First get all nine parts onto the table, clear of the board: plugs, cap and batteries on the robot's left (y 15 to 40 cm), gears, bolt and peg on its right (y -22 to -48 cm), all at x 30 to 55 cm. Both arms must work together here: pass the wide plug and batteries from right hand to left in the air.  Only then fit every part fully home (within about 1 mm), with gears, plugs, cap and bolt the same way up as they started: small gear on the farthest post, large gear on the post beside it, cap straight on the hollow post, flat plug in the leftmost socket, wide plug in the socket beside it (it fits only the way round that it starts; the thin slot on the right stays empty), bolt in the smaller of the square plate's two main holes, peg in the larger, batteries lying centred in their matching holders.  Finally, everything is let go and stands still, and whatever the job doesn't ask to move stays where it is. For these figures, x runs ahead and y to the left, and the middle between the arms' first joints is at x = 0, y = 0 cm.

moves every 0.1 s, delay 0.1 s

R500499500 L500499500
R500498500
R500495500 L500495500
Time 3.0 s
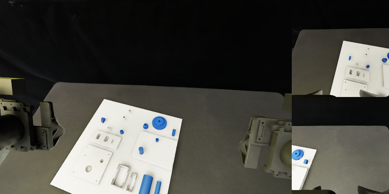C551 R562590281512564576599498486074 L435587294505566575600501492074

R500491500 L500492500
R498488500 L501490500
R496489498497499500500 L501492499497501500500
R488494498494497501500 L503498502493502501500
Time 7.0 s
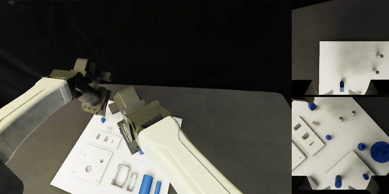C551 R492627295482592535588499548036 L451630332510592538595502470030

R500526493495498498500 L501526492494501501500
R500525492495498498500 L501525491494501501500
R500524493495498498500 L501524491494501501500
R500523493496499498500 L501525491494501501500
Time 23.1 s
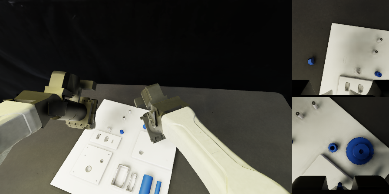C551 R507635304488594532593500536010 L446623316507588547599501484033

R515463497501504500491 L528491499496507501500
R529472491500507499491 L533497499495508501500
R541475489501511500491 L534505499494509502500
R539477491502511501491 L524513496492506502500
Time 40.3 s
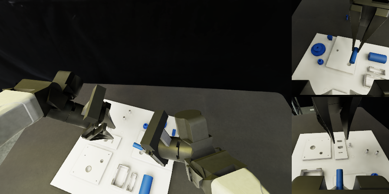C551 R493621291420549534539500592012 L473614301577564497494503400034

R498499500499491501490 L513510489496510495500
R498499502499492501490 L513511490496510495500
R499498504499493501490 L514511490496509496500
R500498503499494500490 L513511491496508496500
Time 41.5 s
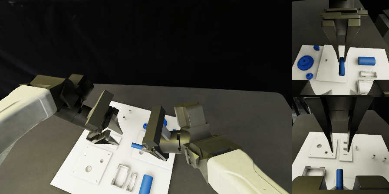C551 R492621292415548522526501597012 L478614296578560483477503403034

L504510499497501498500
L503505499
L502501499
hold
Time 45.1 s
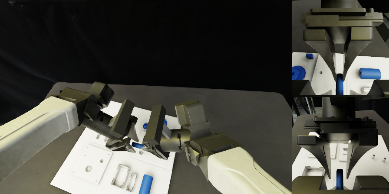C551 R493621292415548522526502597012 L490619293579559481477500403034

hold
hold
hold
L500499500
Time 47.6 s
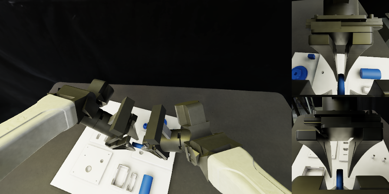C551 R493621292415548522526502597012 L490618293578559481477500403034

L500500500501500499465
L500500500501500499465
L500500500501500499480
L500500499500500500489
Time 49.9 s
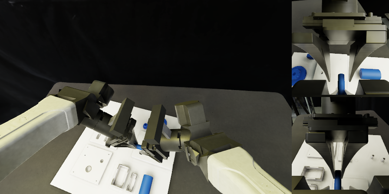C551 R493621292415548522526501597040 L490619293579559481477499403011

R504499498 L500497501
R510498496 L498497502
R515497494 L495498503
R518496492499503500500 L491497504
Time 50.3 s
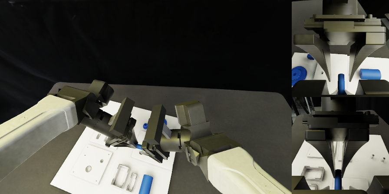C551 R494621292416549523527501596040 L491618293579559481477500403011

R517494490499505500500 L488498505
R508494486499510499500 L482499506500498500490
R501494487500515499500 L480501506500497500490
R498494489500521498500 L474502508499495500490
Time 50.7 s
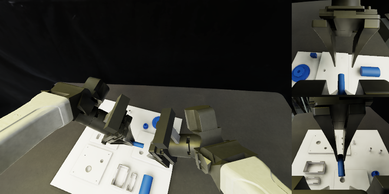C551 R499621288419551529535503594040 L486616295579559483478501402011

R495494492501524498500 L470501510500493499490
R496493496501527499507 L464501512500489499490
R499493499501529499507 L459501514500487498490
R502494503502524500500 L469502509500490498490
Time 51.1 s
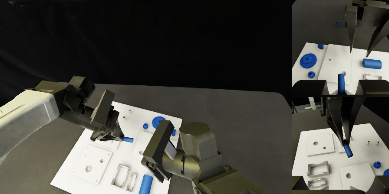C551 R496621282428553544554502584047 L476616299581558491489500401011

R503494503501523500500 L470502511500490498490
R503496500501524499500 L469504512500489498490
R502496499500521499500 L473504510500490498490
R501496495500521500500 L467503512500488498490
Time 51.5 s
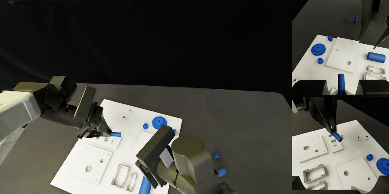C551 R496620281439554558570501572047 L466616304583556501500500400011

R503497496500523500500 L464502514500487498490
R504499496500521500500 L469502512500488498490
R503499495499522499500 L467503512500487498490
R504498495499524499500 L465503513500487498490
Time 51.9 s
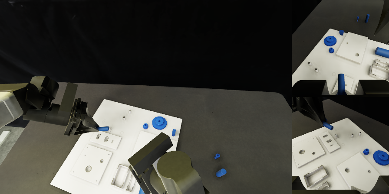C551 R495620279451555567581501558047 L455616308583555512514501401011

R505498495499521499500 L470503511500489498490
R506500492498522499500 L466503513501488498490
R508501490498524499500 L465504514500487497490
R508502491497521499500 L470504513500488498490
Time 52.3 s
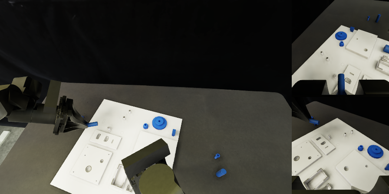C551 R494619277465555576591501541047 L444615312582553523526501404011

R506501489497522499500 L467505514500487498490
R507499490497524499500 L465506516500487498490
R507497493498522499500 L469507514500488498490
R504496493499522499500 L465511516500487497490
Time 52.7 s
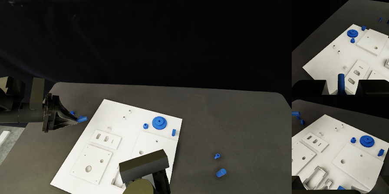C551 R494620273480557580597501524047 L433614316578552534539502408011

R505499493498524499500 L463514518500486497490
R505502493497521498500 L470516516499489497490
R505504490497521497500 L468525516498488497490
R507504489497523497500 L467533516498488497490
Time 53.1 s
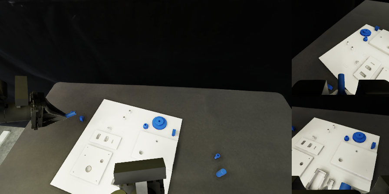C551 R494619271495558582600502505047 L423614321574549545550503414011

R506503491497520497500 L472531514498490497490
R506503490497521498500 L473539512498490498490
R507504489497522498500 L476547510498491498490
R507504491498518497500 L483544507497493498490
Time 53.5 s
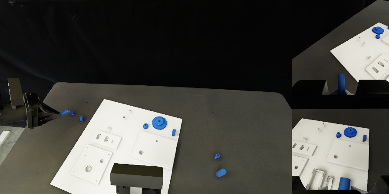C551 R494619268510559580599502485047 L415620325570548553559504419011

R506515491498515497500 L485547505497494498490
R508524492498513497500 L487547505498495498490
R506533495498510497500 L490544503498496499490
R504534496499506498500 L493540501498497499490
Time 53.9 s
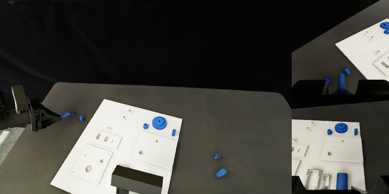C551 R494624266521561577596501473047 L411629327568547556562503422011

R503532497499504498500 L495533500498497499490
R501526499 L496528499498498499490
R498521501 L496526499497498499490
R497517502 L496526497497498499490
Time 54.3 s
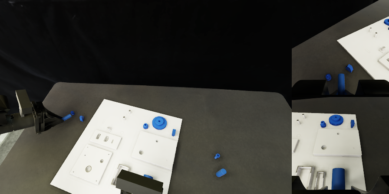C551 R496632265524561575595500469047 L410632328568547557563504422011

R498516501 L497526496496498499490
R498515501 L497525495496498499490
R499515500 L498525494496499499490
R500514500 L498526494495499498490
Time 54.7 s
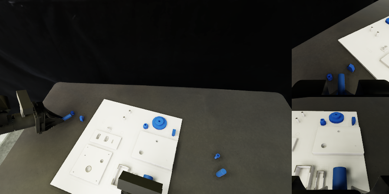C551 R495636265524561575595501469047 L410633329567546558563505422011

R500513500 L498526493495499498490
R500512500 L498525493495498498490
R500510499 L498522494496499499490
R501508499 L499521494496499499490
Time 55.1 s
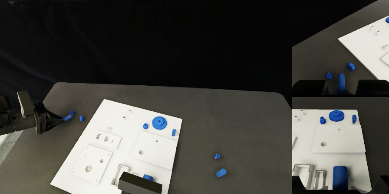C551 R495638265524561576595501469047 L410634329567546557563504422011

R501507499 L499521494496499499490
R501507499 L499519494496499499490
R502507499 L499514496497499499490
R502507498 L498506499
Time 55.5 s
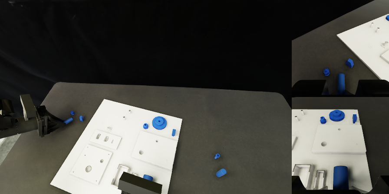C551 R495638265524561576595502469047 L410640327568548556564500423011

R502506498 L498500501
R501503499 L499498502
L500498501
hold
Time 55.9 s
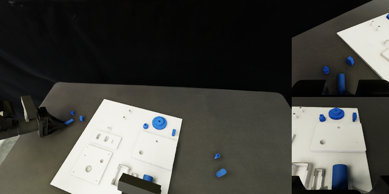C551 R495639265525561575595500469047 L410640327568547556564500423011

hold
hold
R500500500500500500460 L500499500
R500500500500500500460 L500500500
R500500500500500500468
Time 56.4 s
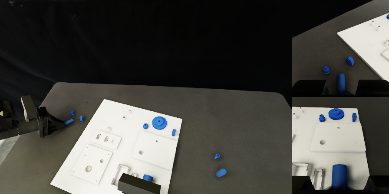C551 R495639265525561576595500469030 L410640327568547556564500423011

R500500500500500500472 L500501500
R500500500500500500472
R500499500500500500472
R500491500
R500484500
R501469502500497500490 L500501500500500500517
R500454505501495501490 L500500500500500500517
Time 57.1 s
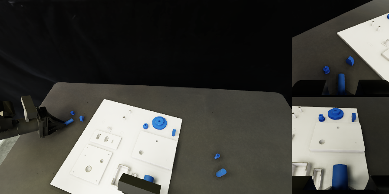C551 R496639264526561575595497469030 L410640327568547556564500423012

R497452506502495502490 L500500500500500500517
R496452510502489503490
R498458511501484501490
R500470513500478500490 L500498500
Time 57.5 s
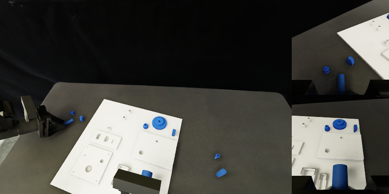C551 R496626267520559578597499476030 L410640327568547556564500423029

R497480515501473501490 L500495500
R494490515501470500490 L500483500
R491494516502467500490 L501471499
R487490517503467502490 L505457498500502501500
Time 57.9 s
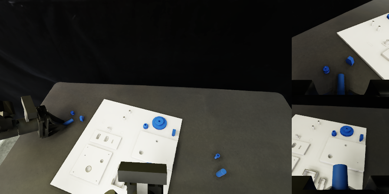C551 R498624271504560580600496498030 L410640326568548555564498423029

R485486518505468504490 L509443499502504501500
R484483515505473505490 L509443501504504502500
R484484513505474505490 L518447496503508502500
R485485512505473505490 L528454490501511502500
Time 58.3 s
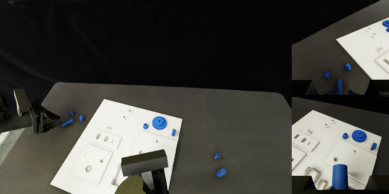C551 R497624276485560579598497521030 L411628326568548555563500422029

R489487510505476504490 L530462487500512501500
R490486510505475504490 L536467483500514501500
R489486510505474504490 L539470480500516502500
R489485509505476505490 L537473482501515502500
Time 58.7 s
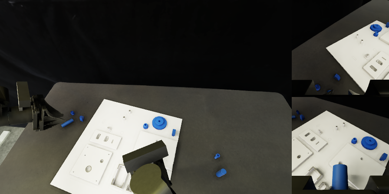C551 R496624279469559574592499540030 L421622322574550545553498415029

R490487510505476504490 L540476481502517502523
R489488509505474504490 L541479480503518503523
R489490509505475504490 L538480482503517503513
R489490511505475504490 L539481482503517503500
